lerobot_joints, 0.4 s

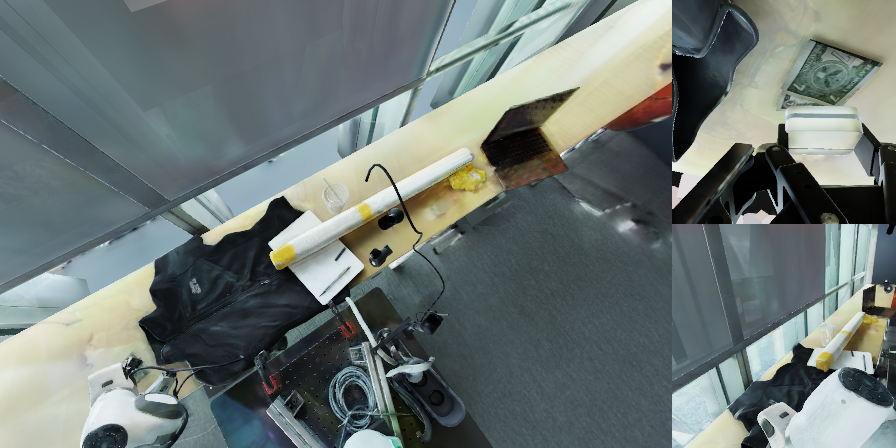R joints 54 58 -8 -105 9 198 7, 520 503 67, 46 34 -82, -58 81 2, 52. Camera 336 -93 986, 27 -18 -94, -51 -86 2
{"j1.pos": 53.6, "j2.pos": 58.0, "j3.pos": -7.6, "j4.pos": -105.2, "j5.pos": 9.3, "j6.pos": 197.8, "j7.pos": 6.6, "grip.pos": 58}

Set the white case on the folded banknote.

{"j1.pos": 54.2, "j2.pos": 59.5, "j3.pos": -7.2, "j4.pos": -103.5, "j5.pos": 8.2, "j6.pos": 197.2, "j7.pos": 5.8, "grip.pos": 13}
